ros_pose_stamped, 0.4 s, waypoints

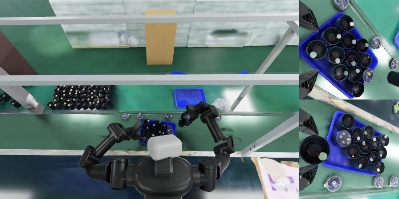R 499 -205 155, -9 55 -83, 99 16 0, 62. L 382 138 147, 36 -45 -82, -78 -63 1, 82. Camera -143 42 1420, 57 3 -82, 2 -100 -3
right_pose: {position: {x: 0.4990, y: -0.2048, z: 0.1548}, orientation: {x: -0.618, y: -0.729, z: -0.190, w: 0.224}}
right_gripper: {position: 0.0623}
left_pose: {position: {x: 0.3823, y: 0.1384, z: 0.1468}, orientation: {x: 0.861, y: -0.410, z: 0.270, w: 0.133}}
left_gripper: {position: 0.0820}

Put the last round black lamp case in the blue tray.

right_pose: {position: {x: 0.5085, y: -0.1142, z: 0.1481}, orientation: {x: -0.529, y: -0.796, z: -0.164, w: 0.244}}
right_gripper: {position: 0.0222}
left_pose: {position: {x: 0.3797, y: 0.1507, z: 0.1429}, orientation: {x: 0.864, y: -0.410, z: 0.264, w: 0.126}}
left_gripper: {position: 0.0822}
